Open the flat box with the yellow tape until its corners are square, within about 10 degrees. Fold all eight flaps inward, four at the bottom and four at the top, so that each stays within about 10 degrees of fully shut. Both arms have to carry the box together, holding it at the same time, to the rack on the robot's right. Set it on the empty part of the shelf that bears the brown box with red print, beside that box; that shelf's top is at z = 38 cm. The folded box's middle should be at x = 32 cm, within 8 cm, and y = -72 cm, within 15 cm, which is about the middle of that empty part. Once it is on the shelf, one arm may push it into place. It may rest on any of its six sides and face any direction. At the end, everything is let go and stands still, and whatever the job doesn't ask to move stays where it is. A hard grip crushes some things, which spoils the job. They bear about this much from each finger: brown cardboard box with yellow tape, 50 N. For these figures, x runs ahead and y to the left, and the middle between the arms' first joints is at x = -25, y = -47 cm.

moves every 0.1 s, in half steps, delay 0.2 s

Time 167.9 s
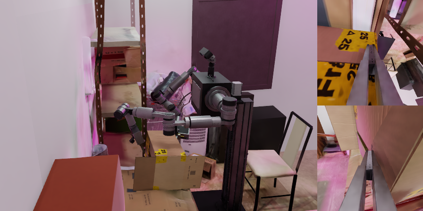C520 R524713640486525404401491512000e509689781 L478722643532594511469499595000e514650601

L506500501500500498500
hold
hold
hold
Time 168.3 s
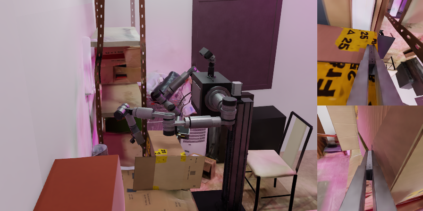C520 R525713640486525404401491512000e509689781 L479723643533594511469499595000e514650601

hold
R507502511500500504500 L501490492498498500500
R514502520499498508500 L498482484498496502500
R516502524499498508500 L496480481498496504500
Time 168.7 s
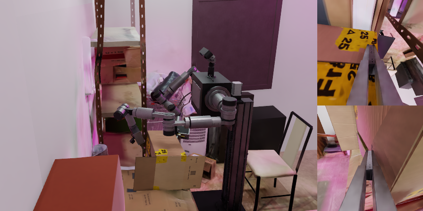C520 R525713642486524404401489512000e510690783 L480722643533594511469500595000e514650599

R516500524499498508500 L494480481497494506500
R518502524499498510500 L494478481497494506500
R518502522499498510500 L492478481497496506500
R518502522499498508500 L492480481497496506500
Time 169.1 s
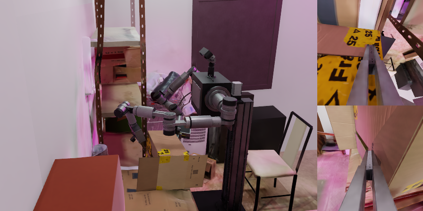C520 R528713647485522404402483512000e511692787 L479717639530595510465501594000e515647595

R512500515499498506500 L495486487
R504502517501498506500 L496486485500496504500
R502502518501498508500 L494480483498494504500
R500502520499498510500 L492478481497494506500
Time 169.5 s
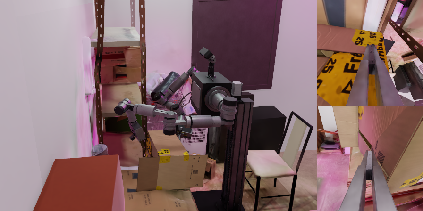C520 R530714650485522404403479511000e511694790 L479714636527596510463501593000e515645592

R500502520499498510500 L492480481497494506500
R502502520499498510500 L492480479497494506500
R502500520499496510500 L494478481497494506500
R500502520499496510500 L494478481497494506500
